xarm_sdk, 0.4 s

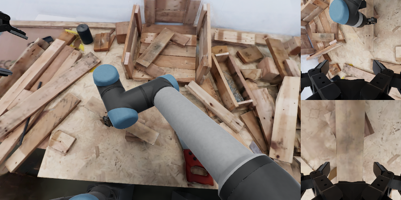R 363 216 125, -11 2 -99, -93 34 10, 85. L 348 387 521, 38 -27 -89, -83 34 -45, 85. Camera 142 37 817, 42 7 -90, 16 -99 0
right.set_servo_cartesian([363.2, 216.2, 124.7, 174.0, -1.2, -109.9])
right.set_gripper_position(848)
left.set_servo_cartesian([347.7, 387.2, 521.3, -152.9, -5.4, -115.0])
left.set_gripper_position(847)

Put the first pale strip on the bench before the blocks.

right.set_servo_cartesian([362.6, 217.3, 104.7, 180.0, -1.2, -110.1])
right.set_gripper_position(847)
left.set_servo_cartesian([347.7, 387.3, 521.4, -152.9, -5.4, -115.0])
left.set_gripper_position(845)
